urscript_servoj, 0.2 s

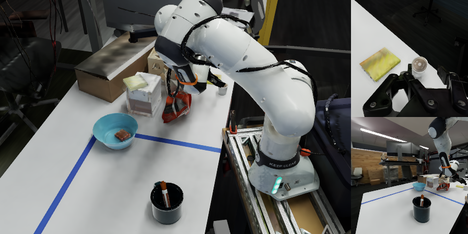R joints -18 54 -51 -125 -24 156 -59, 559 41 84, 32 -70 -64, -91 -42 1, 56. Camera -671 390 987, 74 -9 -66, -12 -99 0
servoj([-0.3151, 0.9369, -0.8919, -2.1898, -0.4205, 2.7154, -1.0347])
rq_move(93)

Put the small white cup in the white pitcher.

servoj([-0.3456, 0.9853, -0.8800, -2.1631, -0.4169, 2.7459, -1.0165])
rq_move(91)
